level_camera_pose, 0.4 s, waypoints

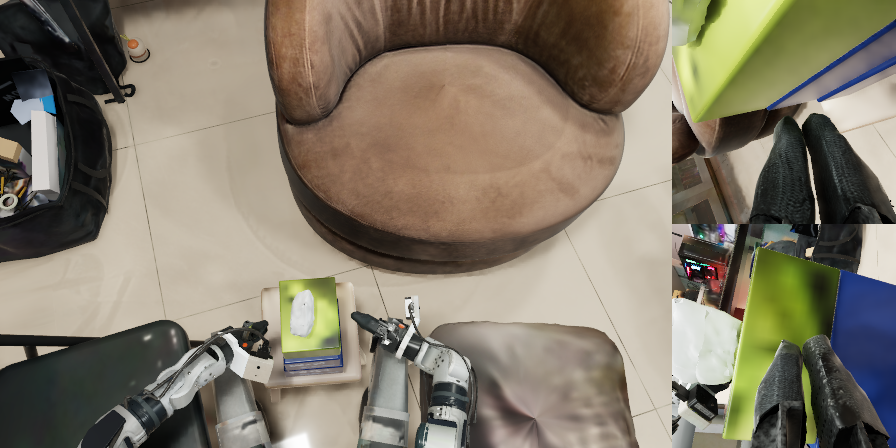R 59 1058 264, -86 8 50, 19 96 19, 0. L -128 1049 242, 52 65 55, -29 74 -60, 0. Camera 1524, 1 92 40, 100 -1 0
R515764316414508550519596519000 L468762311552565555471574440000

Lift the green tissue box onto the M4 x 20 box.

R527754314412509548522594524071 L454754307547568556468572439071
